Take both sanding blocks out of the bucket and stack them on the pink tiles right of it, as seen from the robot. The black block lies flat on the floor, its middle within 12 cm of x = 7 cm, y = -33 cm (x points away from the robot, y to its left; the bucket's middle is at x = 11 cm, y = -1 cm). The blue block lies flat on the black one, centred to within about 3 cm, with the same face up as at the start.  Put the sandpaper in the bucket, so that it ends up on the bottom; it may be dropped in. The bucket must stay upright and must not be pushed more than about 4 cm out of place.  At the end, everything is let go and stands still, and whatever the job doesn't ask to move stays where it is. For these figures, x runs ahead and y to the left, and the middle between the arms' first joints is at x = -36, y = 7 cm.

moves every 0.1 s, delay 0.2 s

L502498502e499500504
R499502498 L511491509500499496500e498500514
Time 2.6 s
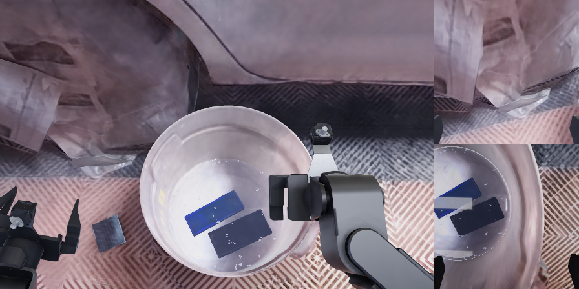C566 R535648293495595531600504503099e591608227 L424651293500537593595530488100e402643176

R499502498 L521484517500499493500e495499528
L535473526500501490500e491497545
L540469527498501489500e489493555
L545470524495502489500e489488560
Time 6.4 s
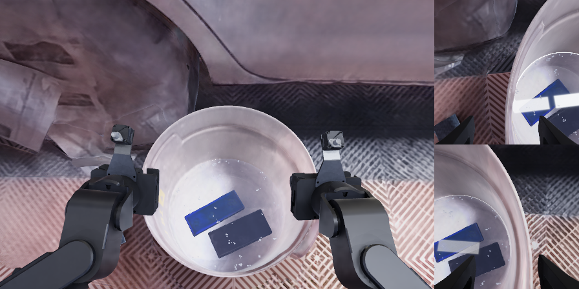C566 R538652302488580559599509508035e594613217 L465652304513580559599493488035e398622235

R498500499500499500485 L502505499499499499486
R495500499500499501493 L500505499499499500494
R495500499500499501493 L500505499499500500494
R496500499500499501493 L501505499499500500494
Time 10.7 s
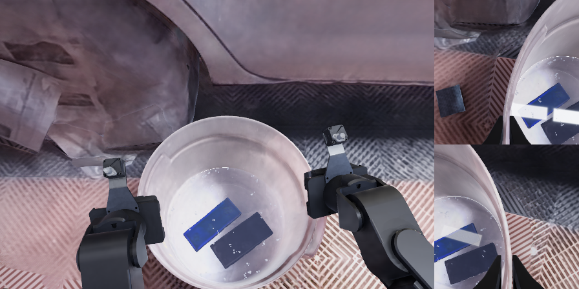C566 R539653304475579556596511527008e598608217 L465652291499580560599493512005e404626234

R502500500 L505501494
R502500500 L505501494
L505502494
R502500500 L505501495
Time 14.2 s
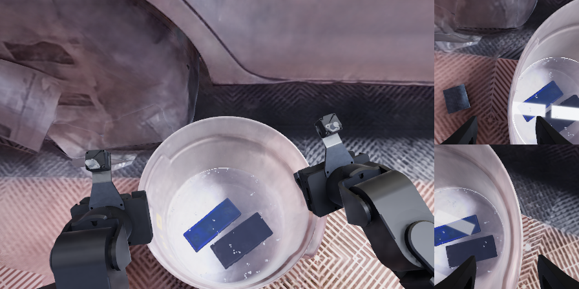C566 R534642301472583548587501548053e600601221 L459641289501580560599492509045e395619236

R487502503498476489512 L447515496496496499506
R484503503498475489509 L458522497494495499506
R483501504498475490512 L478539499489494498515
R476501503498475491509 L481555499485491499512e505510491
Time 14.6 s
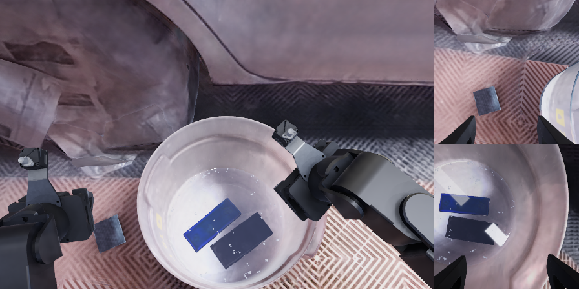C566 R528642299470589534561491579068e599595230 L438645290501582557599491511050e381617226

R474501503498474490512 L486567500482489499520e514513497
R475501503498474490509 L492569500481489499515
R476500505498475490512 L496573499480489498521
R477500504498475490508 L494574498479488499515
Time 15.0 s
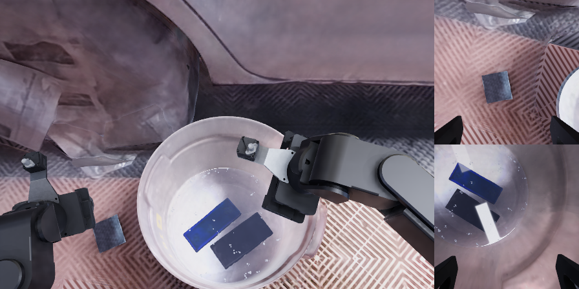C566 R520642298473594519523487596082e593589240 L432666291497593538597493525075e383621223

R478500504499478491510 L491574496481489499517
R481500504499482493506 L493572497484490499510
R485500503499487495506 L494562496490493500506
R488500504499491496500 L497555494494496501500
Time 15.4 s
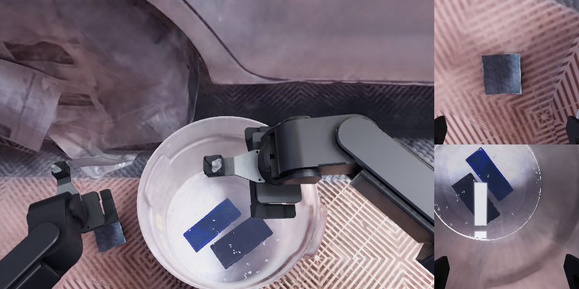C566 R513642297481598509488489599094e584584250 L430693292496599515593498538097e394627225

R491499504500495498500e489490511 L499540493495497500500
R493499504e493492507 L501530492496498500500
R496498503 L502516494
R496499502 L504508494
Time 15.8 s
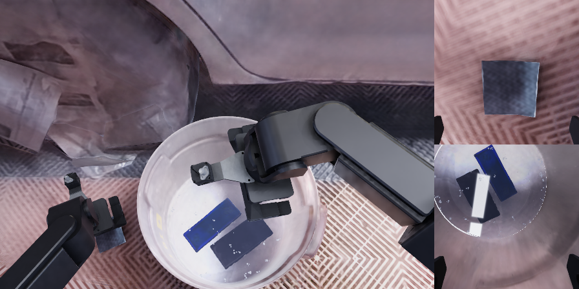C566 R511643297484598507479490597097e580582254 L429708292495599511592500540099e401630226

R496499502 L506504496
R496499502 L506503496
R496499502 L507503496
R496499501 L507503496
R497499501 L506502497
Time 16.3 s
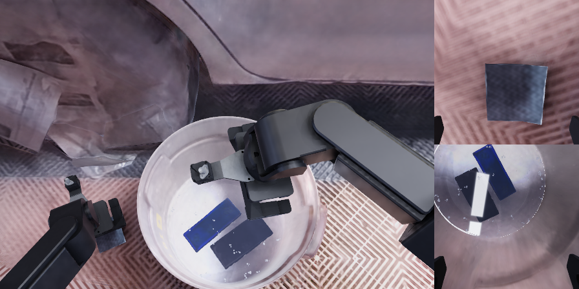C566 R511643298484598507479490597097e580581254 L428710291494599511591501541099e402630226

L503502498
L500502498
L500502498
L501501498
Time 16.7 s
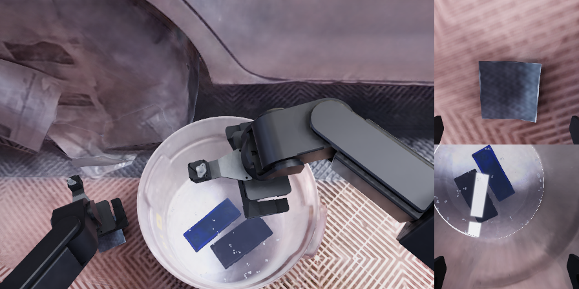C566 R510642298484598507479490597097e579581255 L430710291495599511591500541099e403630226

L501501498
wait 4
R499505499499500499500e497500501
R496518496496501498500e491503504
R494537490493501496500e483507508
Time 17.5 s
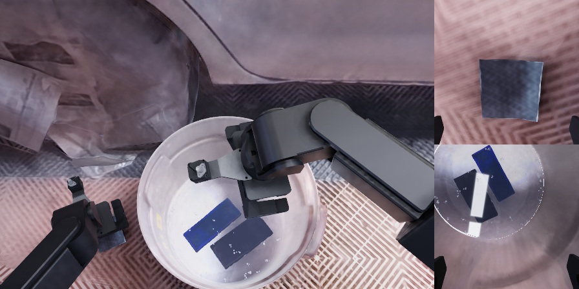C566 R510643298484598507479490597097e578581255 L430710291495599510591500541099e403631226

R493556484490502494500e475511510
R497570480489502491500e467515511
R503579478489502488500e461518511
R510585474490502486500e456521509
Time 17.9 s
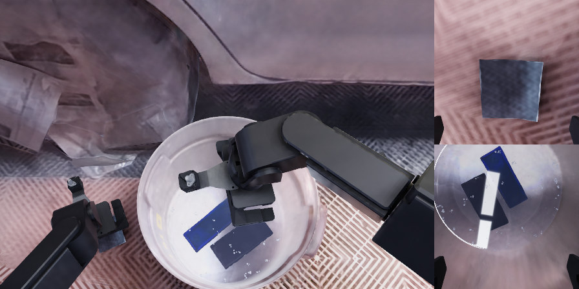C566 R506660295490599498481500598097e569584259 L430710291495599510591500541099e403631226

R517583477494501484500e453521507
R524575483498500483500e452521504
R527565490501499484500e453520501
R529554497503497485500e454519498
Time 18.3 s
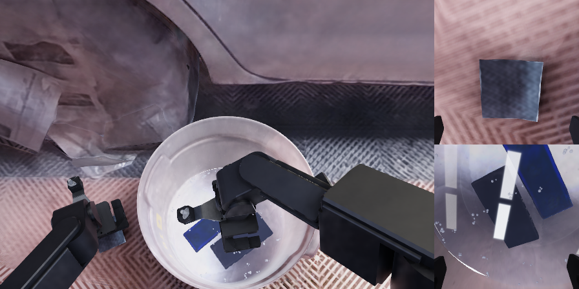C566 R509691287508599489483512598097e551590263 L430710291495599510591500541099e403631226

R528543505506495486500e457518496
R524532512508495488500e462515494
R518522513507495491500e469513494
R513514512505495493500e477510494
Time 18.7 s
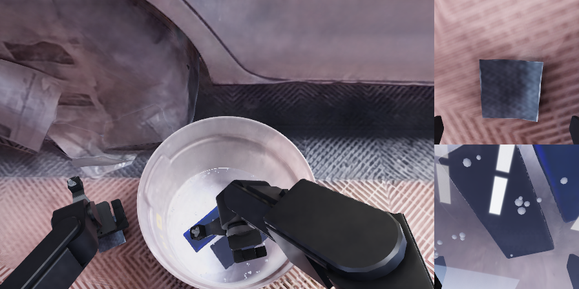C566 R517708289525597498479507597097e534596263 L430710291495599510591500541099e403631226

R508508506503497496500e487507495
R505506500e496505497
R503505495
R501504495
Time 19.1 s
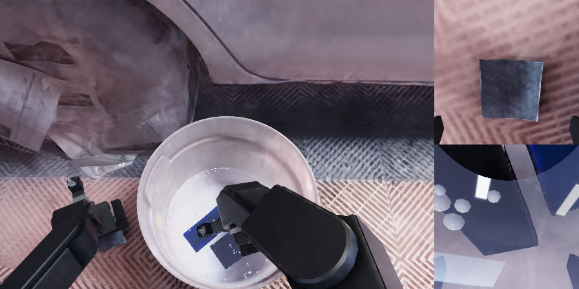C566 R520710294530595506474503596097e527598261 L430710291495599510591500541099e403631226

R500504493
R500505493
R500505493
R501504494
R501502497
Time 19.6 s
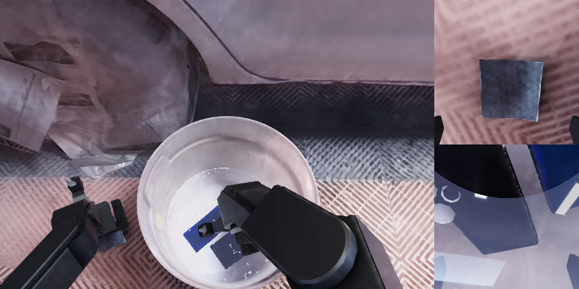C566 R521711294530595505474503597097e527598261 L430710291495599510591500541099e403631226

hold
hold
R501507498
R501514497
R500516498
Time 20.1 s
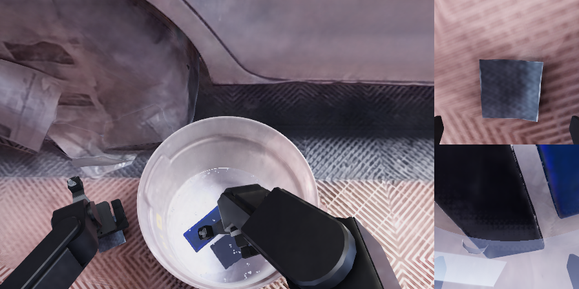C566 R521712293530595505474503597097e526600260 L430710291495599510591500541099e403631226

R499514500
R501509505e491515489
R503506507502501498500e493513491
R497506501501506503500
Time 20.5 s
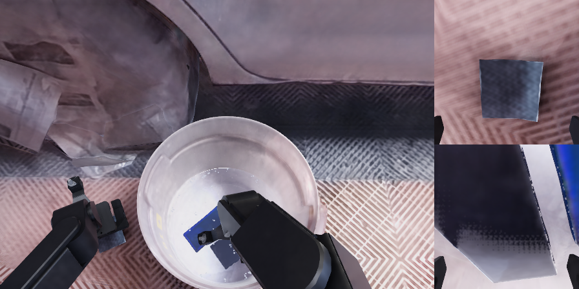C566 R522718292533594506469504595097e522606257 L430710291495599510591500541099e403631226

R496504502
R496502502e491505495
R498501502
R499501501500500499486
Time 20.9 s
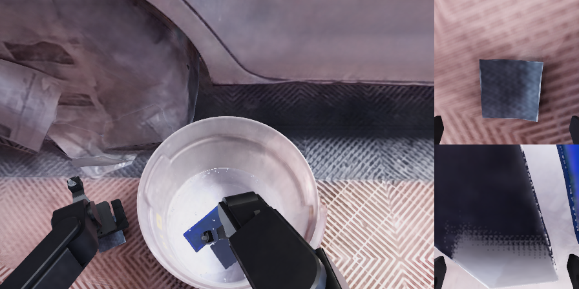C566 R521720292530595505475503597097e520609254 L430710291495599510591500541099e403631226

R500501501500500499486
R499501502501500499476e501503498
R499500501500499500484e505502500
R490503495499508506482
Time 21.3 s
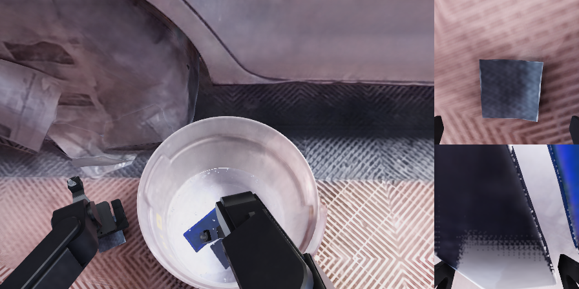C566 R523720294536593508468504595075e518610253 L430710291495599510591500541099e403631226

R498502498500500500485
R499502497499499500480
R498502497499499500480
R498502497500500500480
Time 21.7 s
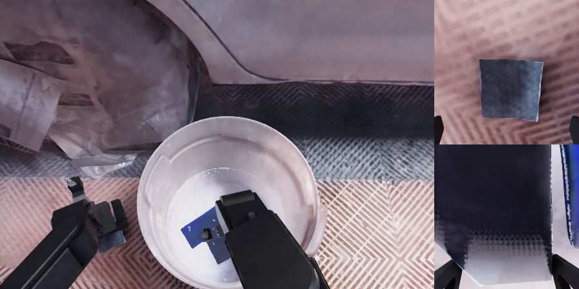C566 R521720293531595505474503597071e518610253 L430710291495599510591500541099e403631226

R498502497e503501500
R499502497
R498502498
R501501498
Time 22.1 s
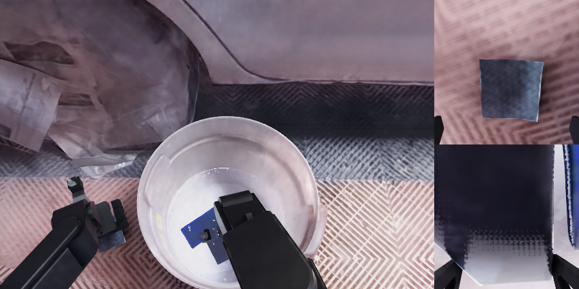C566 R521720293532594506474503596071e518610253 L430710291495599510591500541099e403631226

R500502497e503501500
R499502498
R497501498
R501501498e503500500
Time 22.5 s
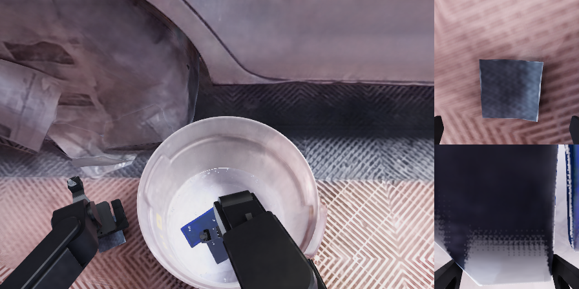C566 R521720293532595505473503596070e518610253 L430710291495599510591500541099e403631226

R501501498
R498501498
R498501498
R497501498
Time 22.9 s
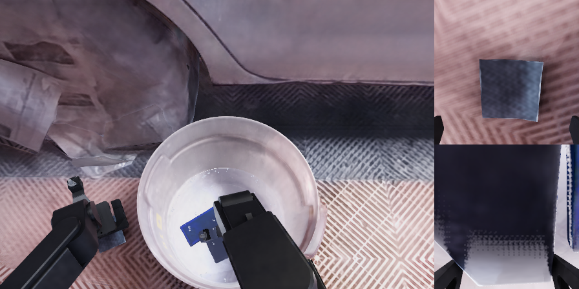C566 R521720293532595505475503597070e518610253 L430710291495599510591500541099e403631226

R498501498
R498501499
R498501498
R502501498e504500500
R501501498
hold
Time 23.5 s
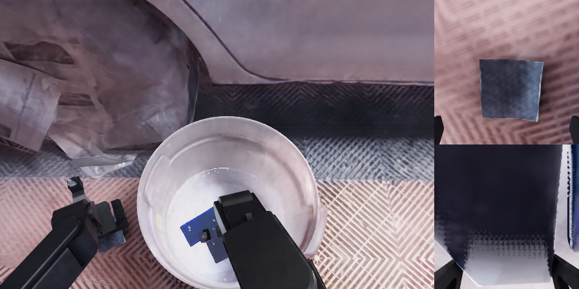C566 R521720293531595505474503597069e518610253 L430710291495599510591500541099e403631226

R498501499
R499501499
R503501499
R502501499
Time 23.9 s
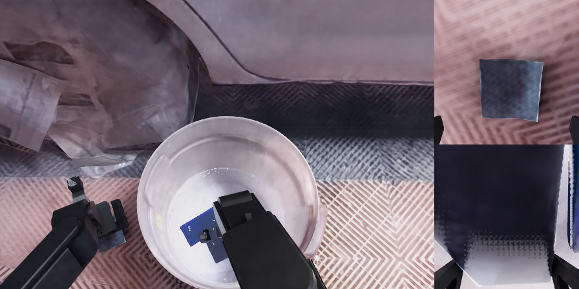C566 R521720293531595505474503596069e518610253 L430710291495599510591500541099e403631226

R503501499
R503498499
R502495500
R499488503
R500482507
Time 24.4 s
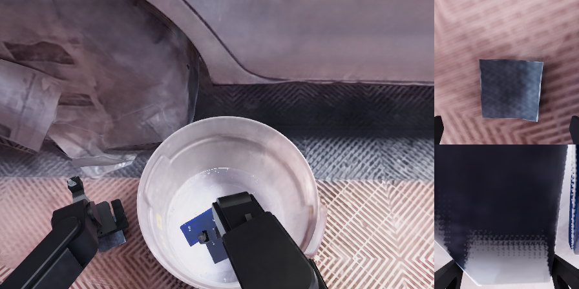C566 R520720292532595506474503596069e521610254 L430710291495599510591500541099e403631226

R497471509
R494460513
R494446517503499503490
R496439516504499504490
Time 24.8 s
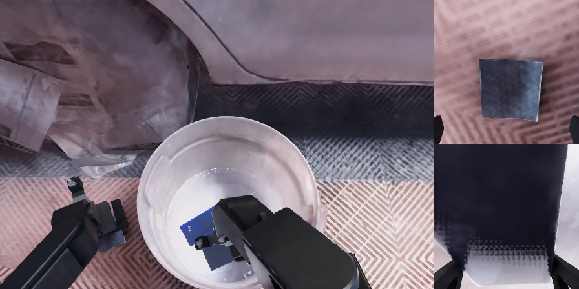C566 R518714289532595502475506597069e534606257 L430710291495599510591500541099e403631226

R503431514504499506490
R507427514505498507490
R505423514506498506490
R502423512506499506490
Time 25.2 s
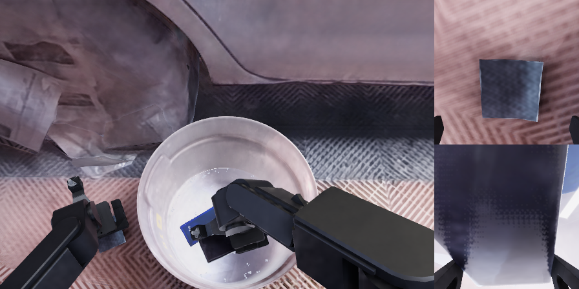C566 R518695290527596504474504597069e551596260 L430710291495599510591500541099e403631226

R496423511506498506490
R497423510506498505490
R499424511506498505490
R501425509506499504490e522447500
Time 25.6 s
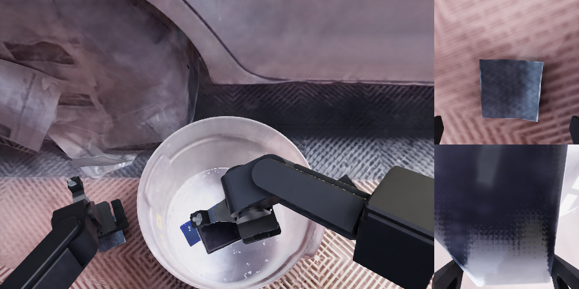C566 R517668291519598507473499596069e567582260 L430710291495599510591500541099e403631226

R513437507506501503490e524449496
R525447504506500501490
R544468495503503501490
R554480491502504501490
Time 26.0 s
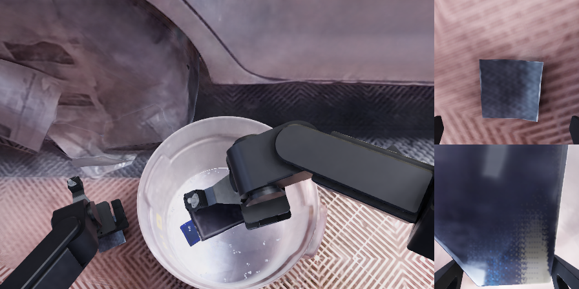C566 R518640292511599513473490596069e579565258 L430710291495599510591500541099e403631226

R564487489502506502490e548478464
R568490490503506502490e547480459
R574491488502506499490
R571494488501507500490
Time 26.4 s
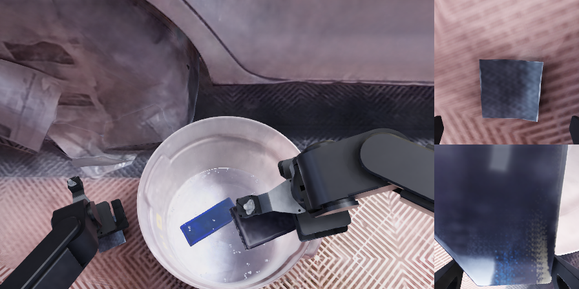C566 R540638285507599511479491597069e595559245 L430710291495599510591500541099e403631226

R569494488502507501490
R570494488502507501490
R571493488502508501490
R572495489502509501490
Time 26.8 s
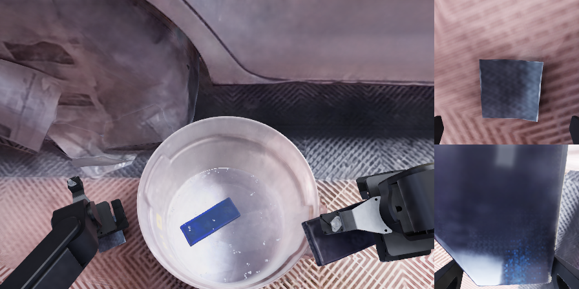C566 R565638278504599510484490598069e609555228 L430710291495599510591500541099e403631226

R573504491501509499490
R573512491500510497490
R560527492499509495490
R551537494499508493490
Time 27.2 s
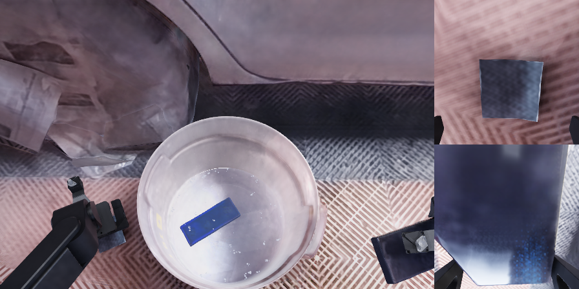C566 R586640272502600510489491599069e617554215 L430710291495599510591500541099e403631226

R536551495497506491490
R528560496496505489490
R514565500495502489490
R510563503495501489490
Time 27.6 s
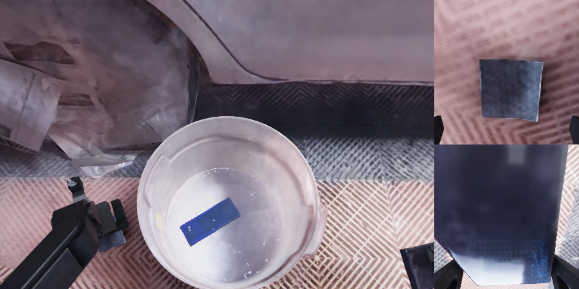C566 R603661268513599506498494600069e615561217 L430710291495599510591500541099e403631226

R514562503496502488490
R517562503496503488490
R517558503497502490490
R517553506499502491490
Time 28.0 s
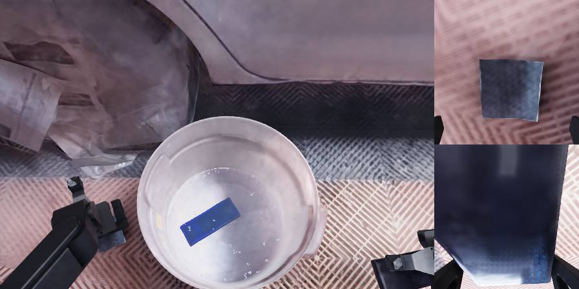C566 R603688267523597499498502600069e606577230 L430710291495599510591500541099e403631226

R517545506500502493490
R518540506501502494490
R517527507501501494490
R517517507501501494490
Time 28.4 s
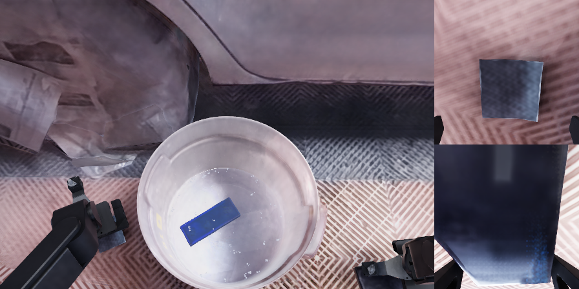C566 R603708267526597497498504600069e595591237 L430710291495599510591500541099e403631226

R515503510502501495490
R514496509502501495490
R511494509501501497490
R510494509501501497490
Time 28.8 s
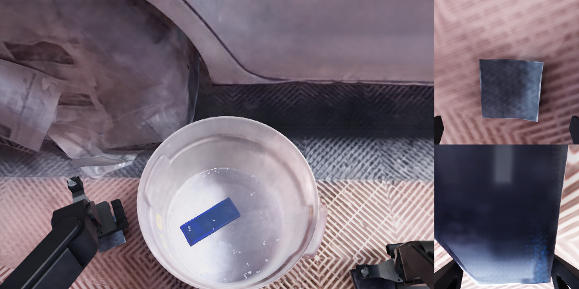C566 R604715267528596496499504600069e588599239 L430710291495599510591500541099e403631226

R510494510502500497490
R507495509502500497490
R506496506
R504497505
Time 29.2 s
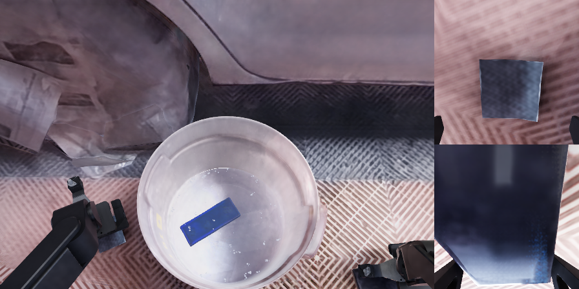C566 R606715267530595496499505600069e588599239 L430710291495599510591500541099e403631226

R502498503
R500499502
R500499502
R500499502
